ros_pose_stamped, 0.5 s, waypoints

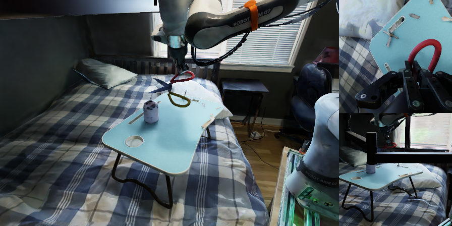R 576 93 494, 24 -47 -85, -81 39 -44, 12. Camera 144 684 734, 55 -65 -52, -77 -64 0
pose: {position: {x: 0.5763, y: 0.0933, z: 0.4944}, orientation: {x: 0.482, y: -0.832, z: 0.275, w: 0.016}}
gripper: {position: 0.0115}

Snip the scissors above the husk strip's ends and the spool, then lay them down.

pose: {position: {x: 0.6068, y: 0.1202, z: 0.5069}, orientation: {x: 0.474, y: -0.816, z: 0.329, w: 0.025}}
gripper: {position: 0.0000}
